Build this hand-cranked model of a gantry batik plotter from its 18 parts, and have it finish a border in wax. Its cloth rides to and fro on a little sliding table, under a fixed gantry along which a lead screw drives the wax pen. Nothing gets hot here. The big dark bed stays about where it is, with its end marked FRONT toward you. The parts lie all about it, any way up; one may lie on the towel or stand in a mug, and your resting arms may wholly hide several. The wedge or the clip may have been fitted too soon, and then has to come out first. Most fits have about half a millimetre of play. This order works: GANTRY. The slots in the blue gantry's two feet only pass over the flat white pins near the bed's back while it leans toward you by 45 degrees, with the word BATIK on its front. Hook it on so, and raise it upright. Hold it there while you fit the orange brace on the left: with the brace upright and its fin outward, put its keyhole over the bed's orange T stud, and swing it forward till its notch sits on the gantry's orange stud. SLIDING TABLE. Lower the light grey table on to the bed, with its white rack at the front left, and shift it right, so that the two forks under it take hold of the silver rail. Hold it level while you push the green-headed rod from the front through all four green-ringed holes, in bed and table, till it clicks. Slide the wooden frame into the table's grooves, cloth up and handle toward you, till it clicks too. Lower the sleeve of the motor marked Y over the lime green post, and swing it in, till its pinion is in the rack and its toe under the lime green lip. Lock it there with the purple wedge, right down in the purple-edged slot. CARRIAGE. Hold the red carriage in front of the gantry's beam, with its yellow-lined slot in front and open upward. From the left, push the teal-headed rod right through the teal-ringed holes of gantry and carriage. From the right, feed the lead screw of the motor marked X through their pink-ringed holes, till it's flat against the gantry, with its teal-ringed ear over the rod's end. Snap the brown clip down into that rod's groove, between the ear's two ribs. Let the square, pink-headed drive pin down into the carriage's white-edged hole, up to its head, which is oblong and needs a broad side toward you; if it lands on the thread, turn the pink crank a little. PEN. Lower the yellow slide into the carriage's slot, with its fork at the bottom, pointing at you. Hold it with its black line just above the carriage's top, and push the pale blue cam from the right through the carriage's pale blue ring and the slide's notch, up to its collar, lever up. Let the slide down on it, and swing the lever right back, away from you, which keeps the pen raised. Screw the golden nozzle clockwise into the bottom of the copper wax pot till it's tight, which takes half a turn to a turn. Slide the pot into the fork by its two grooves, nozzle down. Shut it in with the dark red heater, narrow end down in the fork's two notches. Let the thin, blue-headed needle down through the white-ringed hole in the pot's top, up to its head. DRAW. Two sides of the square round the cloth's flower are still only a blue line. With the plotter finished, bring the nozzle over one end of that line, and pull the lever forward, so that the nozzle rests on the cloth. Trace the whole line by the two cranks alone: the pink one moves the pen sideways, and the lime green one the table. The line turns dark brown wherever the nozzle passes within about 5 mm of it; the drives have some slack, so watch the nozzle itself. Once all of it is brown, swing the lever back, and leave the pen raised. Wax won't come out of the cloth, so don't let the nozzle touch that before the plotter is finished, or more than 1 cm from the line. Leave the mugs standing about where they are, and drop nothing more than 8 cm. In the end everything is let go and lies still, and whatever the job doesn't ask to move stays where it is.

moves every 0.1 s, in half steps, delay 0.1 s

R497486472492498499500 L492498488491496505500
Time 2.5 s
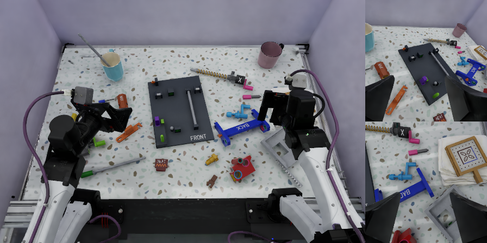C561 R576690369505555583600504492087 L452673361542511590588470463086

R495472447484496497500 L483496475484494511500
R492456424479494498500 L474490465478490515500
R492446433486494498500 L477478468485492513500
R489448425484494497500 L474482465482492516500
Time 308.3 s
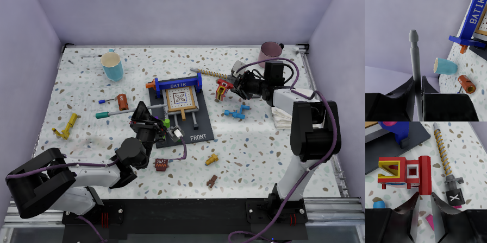C561 R547716409431549553546473585021 L470685369520492598521598504009

R500546485488500503490
R500546485488500503490
R500546485488500503490
R500542485488500503490
R497528486492500503490
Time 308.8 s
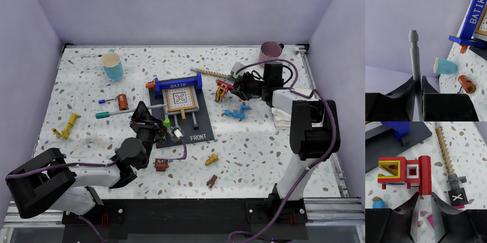C561 R547721407431551551546476586021 L470685369520492598521598504009

R496508494
R496494498
R497492501
R498494499
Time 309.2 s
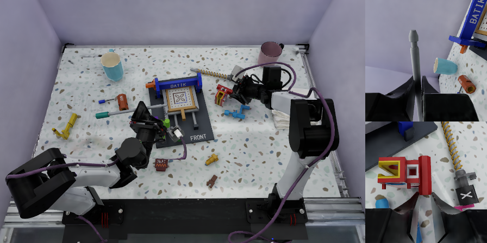C561 R547722407431551551546478586021 L470685369520492598521598504009

R498494499
R500496500
hold
R500496500
hold
hold
hold
R502496501
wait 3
R500498500500500500520
R500496500500500500520
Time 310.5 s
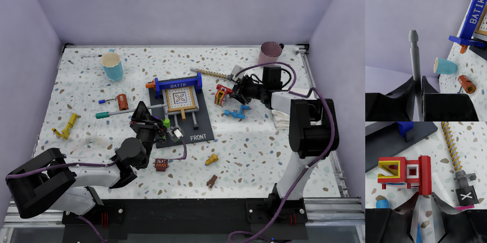C561 R547722407430551550546478586021 L470685369520492598521598504009

R500498500500500500519
hold
hold
hold
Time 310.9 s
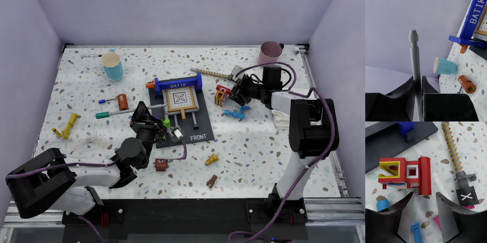C561 R547721406430551550546478586040 L470685369520492598521598504009

hold
R502504496496500498500
R500508489494498499500
R512488472492498499500
R524468454487498499500
R513428451487498501500
R494402454485496504500
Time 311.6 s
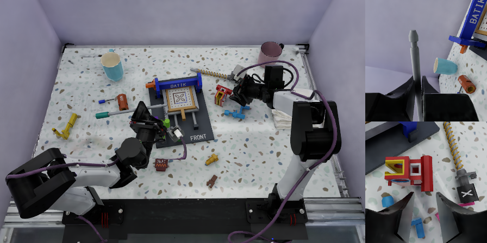C561 R549716403430552550546480586040 L470685369520492598521598504009

R464400454475492507500
R448406453468490508500
R428418440457488509500
R418430427450486511500
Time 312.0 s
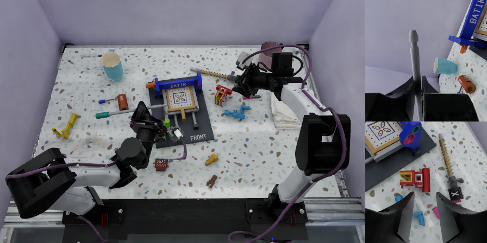C561 R544697400427552545544485589040 L470685369520492598520598504009

R413440425442486512500
R409446423438486512500
R403448423434486511500
R398454423430486511500
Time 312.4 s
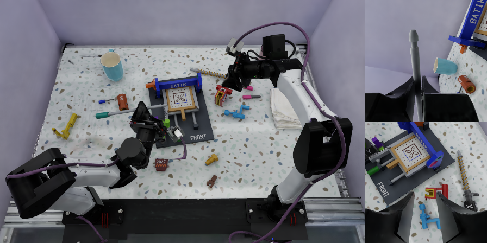C561 R531681393421553530537502593040 L470685369520492598520598504009

R397464420428484510500
R397466420428484510500
R406472426432486510500
R413478434438486508500
